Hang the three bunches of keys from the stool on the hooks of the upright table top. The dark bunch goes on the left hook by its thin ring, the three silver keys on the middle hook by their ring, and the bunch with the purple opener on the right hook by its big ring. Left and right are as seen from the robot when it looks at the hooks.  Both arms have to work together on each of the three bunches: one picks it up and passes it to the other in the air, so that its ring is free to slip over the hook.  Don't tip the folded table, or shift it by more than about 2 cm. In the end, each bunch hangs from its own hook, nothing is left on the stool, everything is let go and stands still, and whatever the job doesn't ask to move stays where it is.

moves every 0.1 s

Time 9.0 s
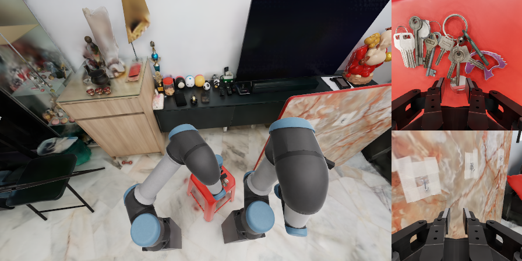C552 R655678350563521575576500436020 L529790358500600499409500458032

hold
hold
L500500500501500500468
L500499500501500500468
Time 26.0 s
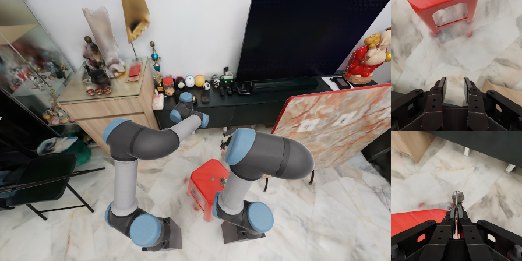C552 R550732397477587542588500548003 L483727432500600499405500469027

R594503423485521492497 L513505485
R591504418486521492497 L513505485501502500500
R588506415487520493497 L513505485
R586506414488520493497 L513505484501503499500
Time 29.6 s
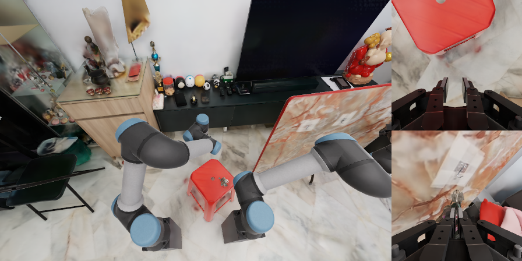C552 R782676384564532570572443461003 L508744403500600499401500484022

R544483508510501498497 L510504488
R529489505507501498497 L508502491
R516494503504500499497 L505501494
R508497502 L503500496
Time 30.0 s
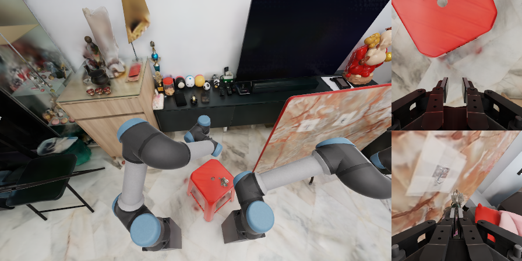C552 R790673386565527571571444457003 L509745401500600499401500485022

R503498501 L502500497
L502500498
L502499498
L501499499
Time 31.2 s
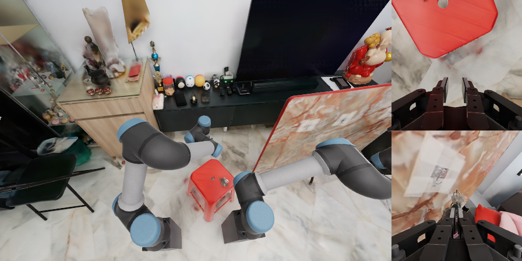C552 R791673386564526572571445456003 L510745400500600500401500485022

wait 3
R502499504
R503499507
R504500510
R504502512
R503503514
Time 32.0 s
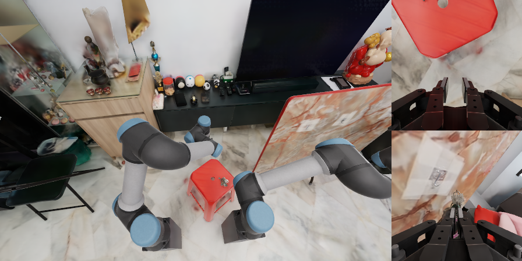C552 R792672387565526572570444456003 L510745400500600499401500485022

R503504514
R503504514
R503505513
R502505512
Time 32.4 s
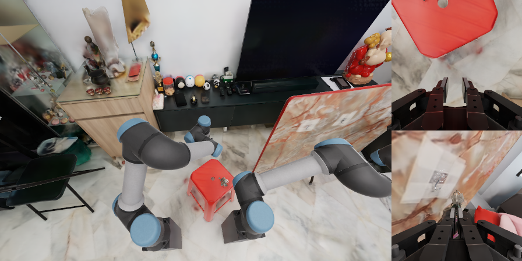C552 R792672390565526572570444456003 L510745400500600500401500485022

R502505511
R502505510
R501505509
R501505509
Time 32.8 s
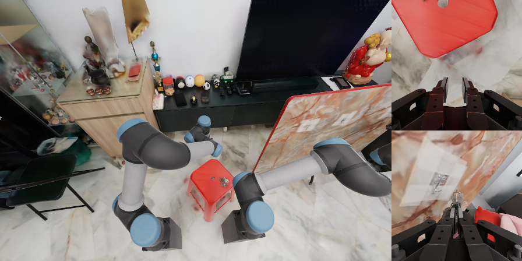C552 R793672392565526572570444456003 L510745400500600500401500485022

R501504508
R501504508
R501504508
R501505508
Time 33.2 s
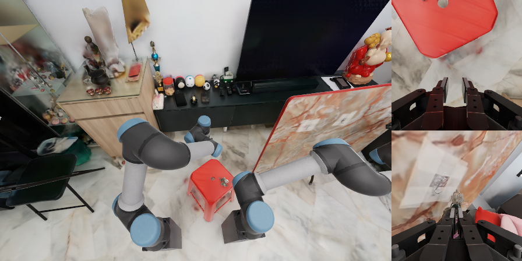C552 R793672393565526572570444456003 L510745400500600500401500485022

R501505508
R501505508
R501505508
R501505508
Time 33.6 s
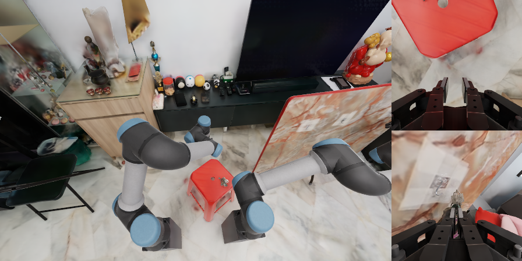C552 R793672394565526572570444456003 L510745400500600500401500485022

R501505508
R501505507
R501505507
R500504506
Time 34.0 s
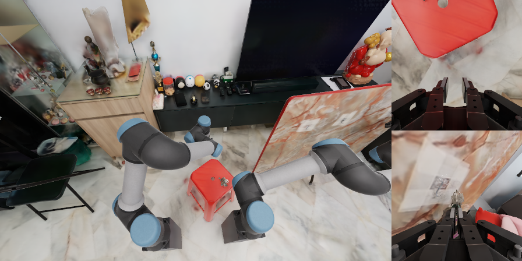C552 R794672395565526572570444456003 L510745400500600500401500485022

R500504506
R500504505
R500504504
R500505504
R500505504
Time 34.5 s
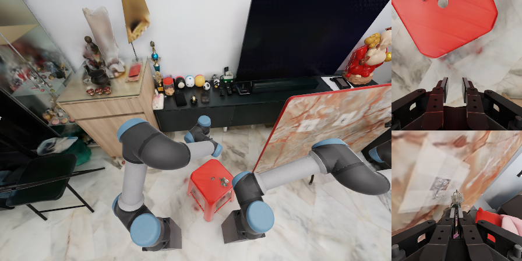C552 R794673395565526572570444456003 L510745400500600500401500485022

R499504503
R499503503
R499502502
hold
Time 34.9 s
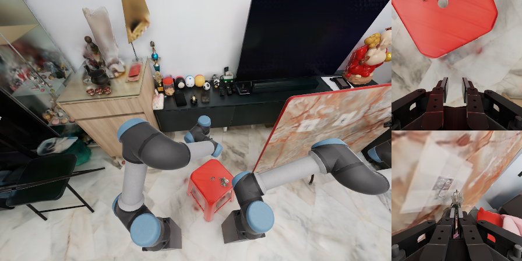C552 R793673396564526572571444456003 L510745400500600499401500485022

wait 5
R499500500
R498501500
R498501501
R497500501
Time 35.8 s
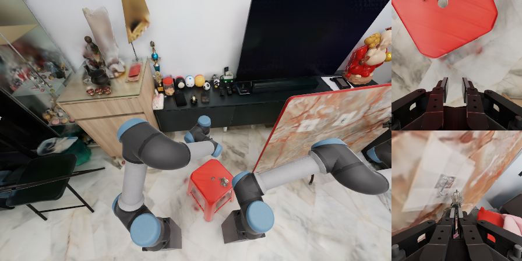C552 R793675396564526572571445456003 L510745400500600499401500485022

R497499502
R496498502
R496497502
R496497502
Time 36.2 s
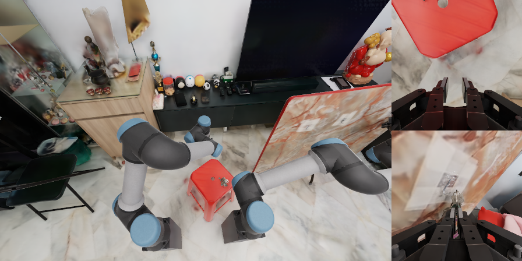C552 R793676396564526572571445456003 L510745400500600499401500485022

R496497503
R497497503
R497497503
R497497503
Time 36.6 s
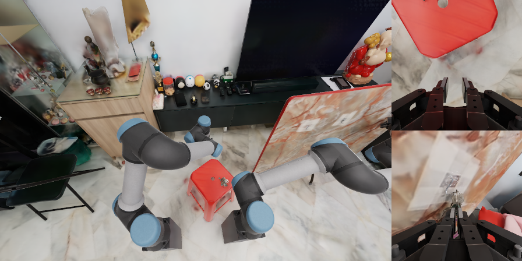C552 R792676397564526572571445456003 L510745400500600499401500485022

R496497503
R496497503
R497497503
R497498503
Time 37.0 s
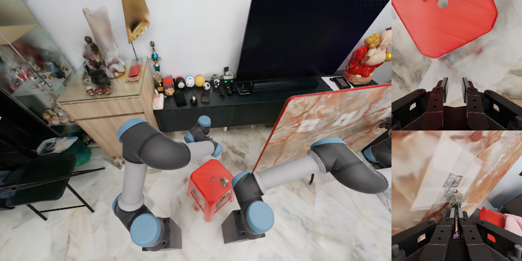C552 R791677397564526572571445456003 L510745400500600499401500485022

R498498503
R498498503
R498499503
R499499503
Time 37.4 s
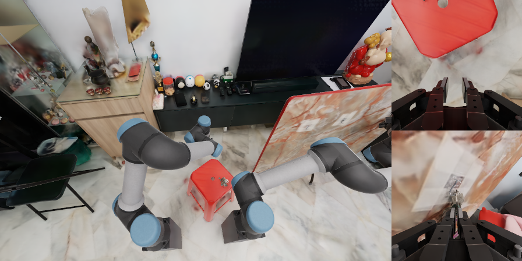C552 R791677398565526572571445456003 L510745400500600499401500485022

R499500503
R499501503
R499501503
R499502503
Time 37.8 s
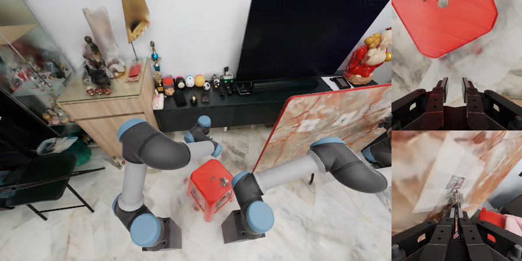C552 R791677398565526572571444456003 L510745400500600499401500485022

R500503503
R500504503
R500505503
R500504503
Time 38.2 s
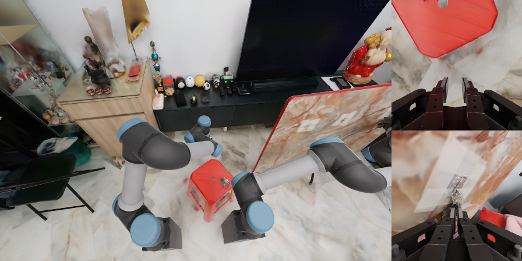C552 R790678399565526572571445456003 L510745400500600499401500485022

R500503503
R500503502
R500503502
R500503501
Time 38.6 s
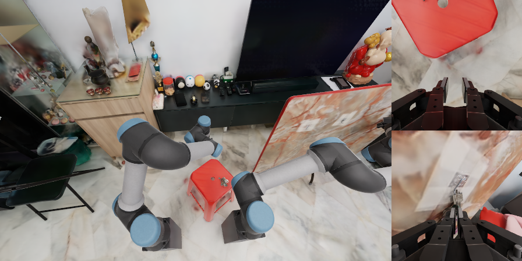C552 R791678399565526572571445456003 L510745400500600499401500485022

R500503501
R500503501
R499503501
R500504501
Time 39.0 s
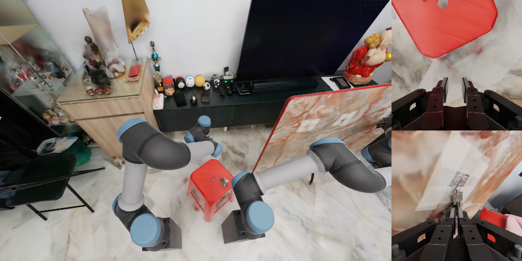C552 R791679399565526572571444456003 L510745400500600499401500485022

R500505501
R500506501
R500507501
R500500500
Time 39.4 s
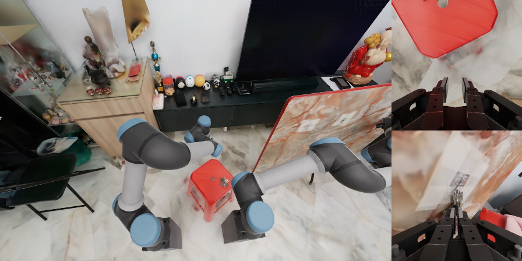C552 R790679399565525572570444456003 L510745400500600499401500485022

hold
hold
hold
R500500500500500500514 L504505494
R501500499 L508510488
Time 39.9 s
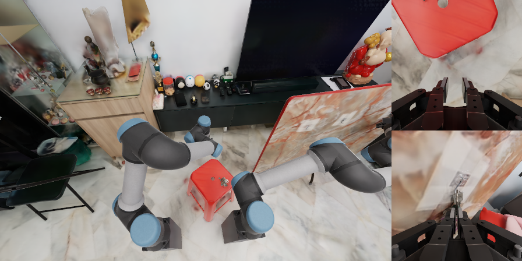C552 R790679399565526572570444456003 L510745400500600500401500485022

R501499499500500500509 L512514483
R501499499500500500509 L515517479
R498497494500500500505 L516519477
R494495489 L516520476
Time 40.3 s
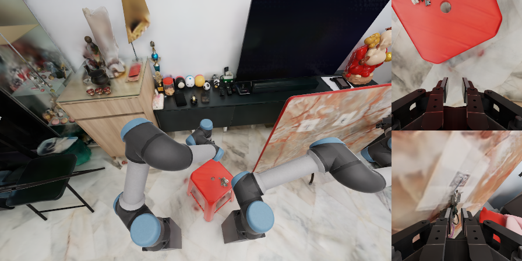C552 R790679399565526572571444456013 L513749396500600500401500485022

R491493479 L517521475
R489491469 L517521475
R487491455 L517521475
R486492443 L517521475
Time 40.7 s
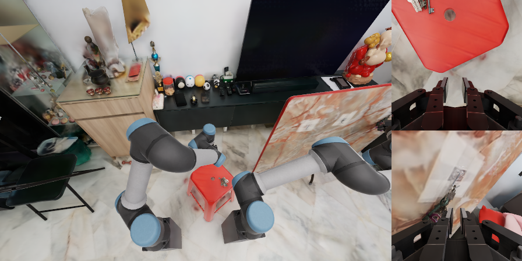C552 R788678393565526572571444456012 L518754390500600500401500485022

R473494441502501501500 L517520475
R459495443503501502500 L517520475
R437496452506502504500 L516520475
R418496462508502506500 L516521475
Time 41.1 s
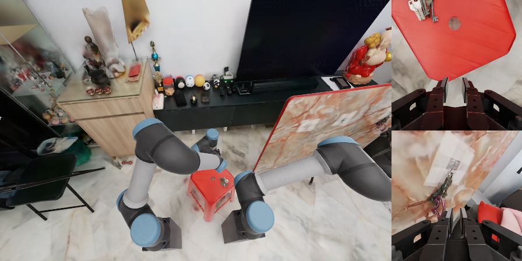C552 R780678380565526572572447455012 L522759384500600500401500485022

R402497469509502508500 L516521474
R393497474510502509500 L517521474
R388497477511502509500 L517520475
R385498478511503509500 L516520475
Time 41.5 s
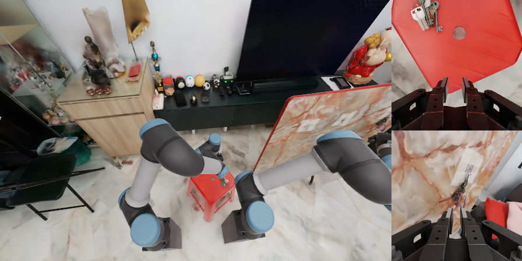C552 R756678372564525573574456450012 L526764379500600500401500485022

R384498478511503509500 L516519477
R384498479511503510500 L515519477
R384498479511503510505 L514518479
R384498479511503510505 L513518480
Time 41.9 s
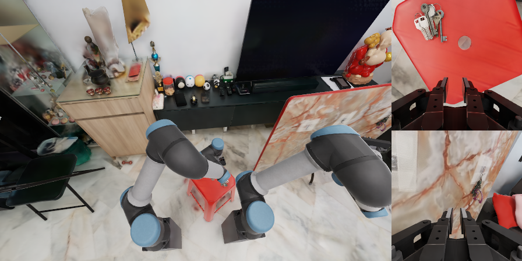C552 R728678366564524573577468444012 L530768374500600500401500485022

R384499479511503510506 L514519479
R384499480511503509506 L514520478
R384499480511503509500 L515521478
R384499480511503509500 L514521478
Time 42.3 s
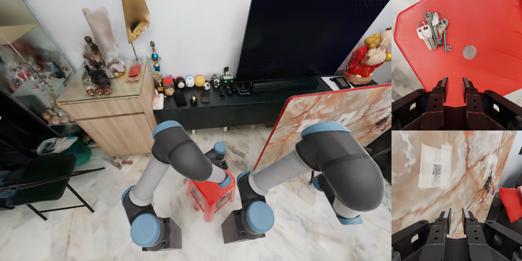C552 R701678360563523574577479440018 L533773369500600500401500485022

R384500480511503509500 L513520480
R384500480511503510500 L512520482
R385500481512503510500 L511519483
R385500481512503510500 L510518484
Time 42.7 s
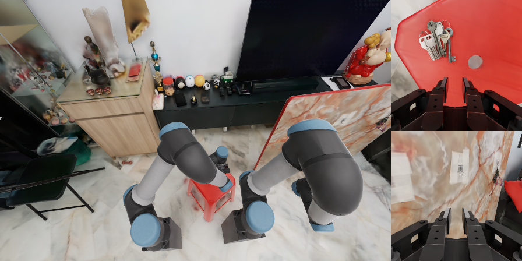C552 R673678354563522574577492437018 L536777365500600500401500485022

R413500486509502507500 L508514488
R440500491506501505500 L505510492
R466500496503501502500 L503506495
R483500498 L501503497
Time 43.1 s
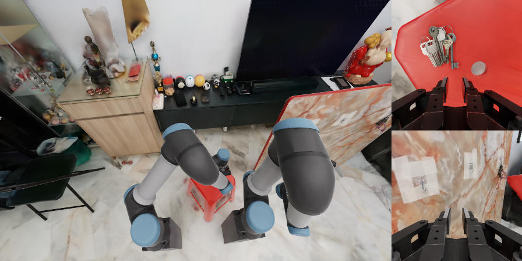C552 R656678351563521575577499436018 L538780363500600500401500485022

R492500499 L501502498
R497499499
hold
hold
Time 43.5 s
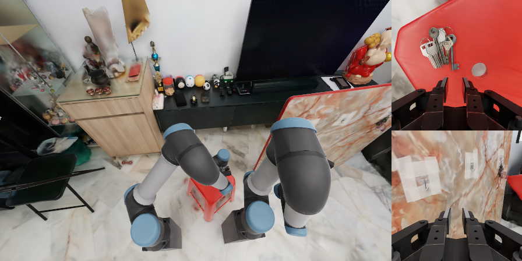C552 R655678351563521575576500435018 L538780362500600499401500485022

hold
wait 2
L500503500
L500506499500498500500
L500509498
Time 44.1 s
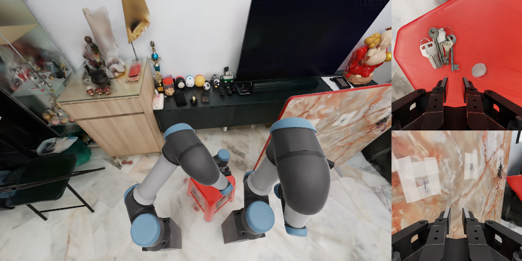C552 R655678350563521575576499435018 L538781362500600499401500485022

L500511497500497500500
L500512496
L500511496500497500500
L500511497
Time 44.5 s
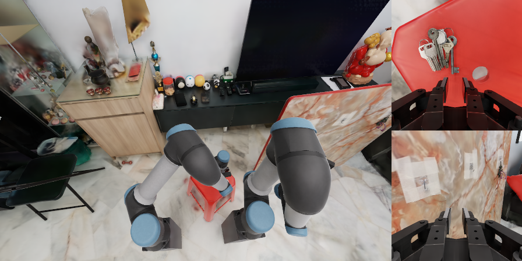C552 R655678350563521575576500435018 L538784361500600499401500483022

L500508497
L500508498
L500507498500498500500
L500507498
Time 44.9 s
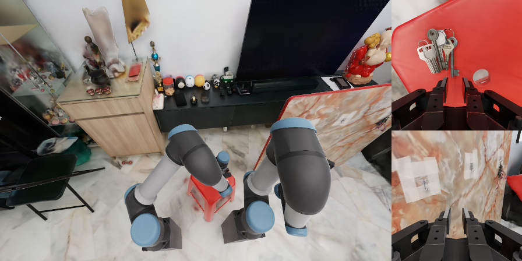C552 R655678350563521575576500435018 L538786361500600499402500481022

L500507499
L500506499
L500506499
L500505499
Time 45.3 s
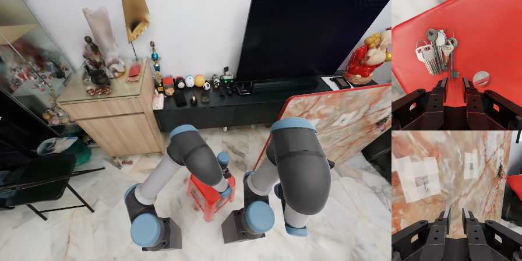C552 R655678350563521575576500435018 L538787360500600499402500480022

L500504499
L500504499
L500504500
L500504500
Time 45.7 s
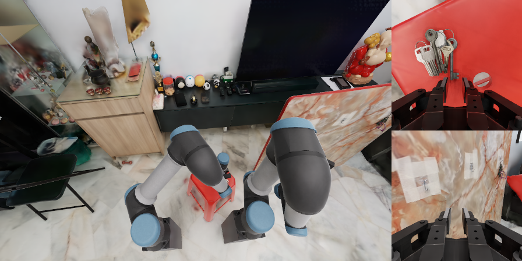C552 R655678350563521575576500435018 L538788360500600499402500480022

L500504500
L501504500
L501504500
L501504500
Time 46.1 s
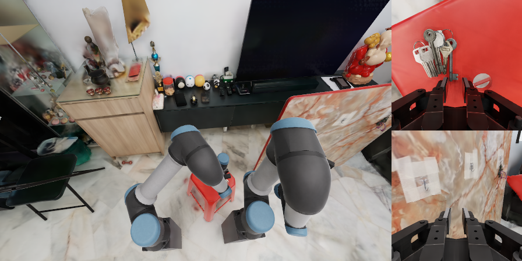C552 R655678350563521575576500435018 L538789360500600499402500480022

L501504501
L502503501
L502502501
L502501501
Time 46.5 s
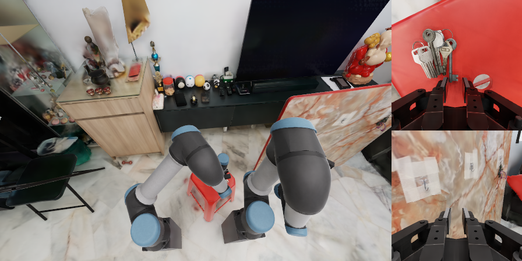C552 R655678350563521575576500435018 L538790360500600499402500480022

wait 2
L501500501
L501501500
L500501500500499500478
L500501500500499500478
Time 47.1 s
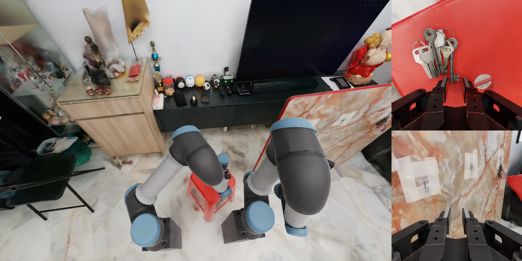C552 R655678350563521575576500435018 L538790360500600499402500480022

L500500500500499500478
hold
L500500500500500500486
L500500500500500500487
L500500500500500500487
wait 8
L499492500
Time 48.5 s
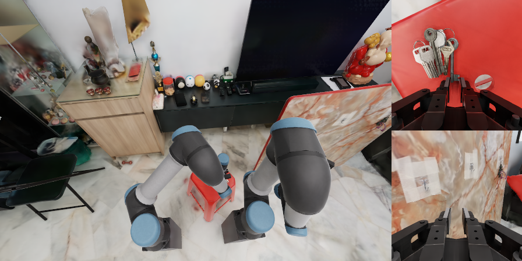C552 R655678350563521575576500435018 L538790360500600499402500479013

L499484500
L496468498
L493454496
L490442494
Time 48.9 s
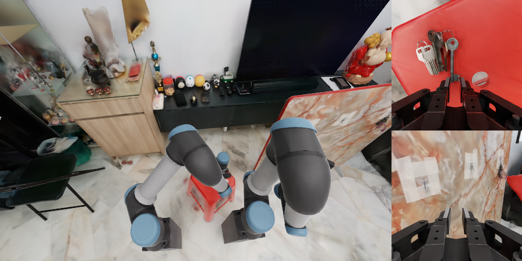C552 R655678350563521575576500435018 L537784360500600499402500479013

L488435493
L486431492
L485430491
L483432494
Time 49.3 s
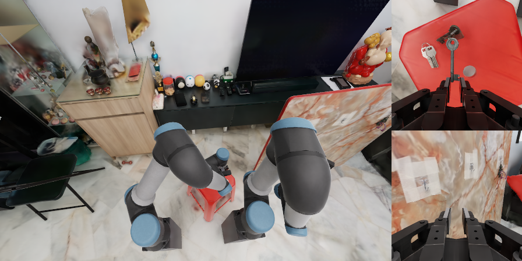C552 R655678350563521575576500435018 L535769358500600499402500479013

L482434497500499500490
L476439509500495500490
L471443521500492500490
R504505502494499503500 L462452540500487500490
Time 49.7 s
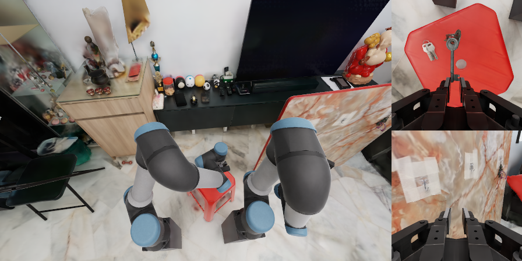C552 R655678350563521575576500435018 L530754359500600499403500477013

R508510504487498506500 L454459556500482500490
R504519508478494510500 L449465569500479500490
R498527511471491513500 L446469577500477500490
R475538513465484517500 L444471582501476500490
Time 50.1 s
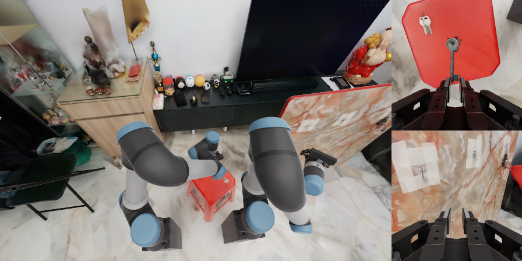C552 R657682352559536572579495438018 L518746374500600499408499461013

R453547515462478519500 L444472584501475499490
R429555515463472521500 L443473585501475499490
R410561514465467522500 L442474586500474500490
R396564513469464523500 L442475586500474500490
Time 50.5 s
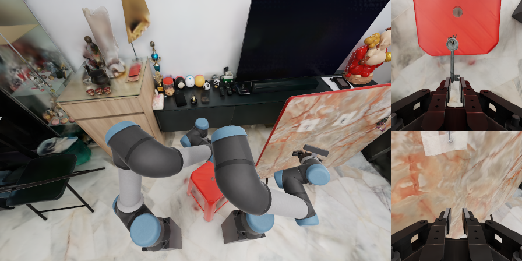C552 R644694355538564567590492456018 L504739394500600500418500443013

R388564511474462523500 L442475585500474500490
R386562512481461522500 L445477580500477500490
R387559513486462521500 L448479575500480500490
R390557518492462520500 L456482563500486500490
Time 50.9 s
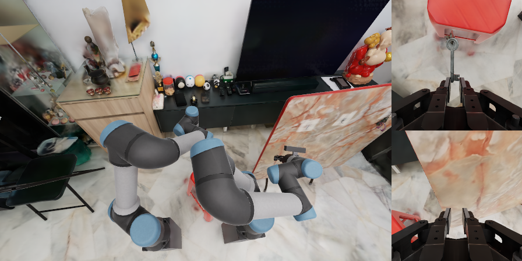C552 R618709357505580560599503487018 L491734413501600500430501428013

R392556523496462519500 L463485552500490500490
R396554534500463516500 L472489539500494500490
R400552544504463514500 L478492529500497500490
R404547556507465509500 L485495518
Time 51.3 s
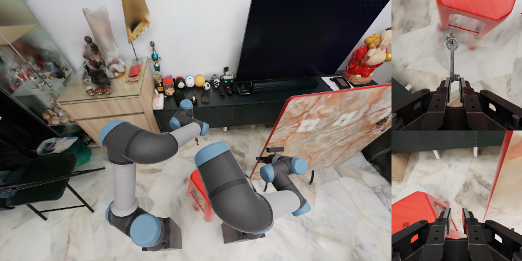C552 R593722364476580555597517518018 L483731423501600500435501424013

R408543565510467506500 L490497511
R408537570512469502500 L494499506
R406533572514472500500 L496499503
R401528568515474499500 L497500502
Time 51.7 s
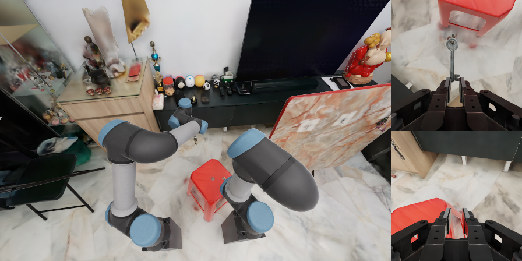C552 R571731380459574554588517544018 L482730425501600500435501424013

R397525564516475499500 L498500501
R396522554516477499500
R397519544516478500500
R402517532515481500500
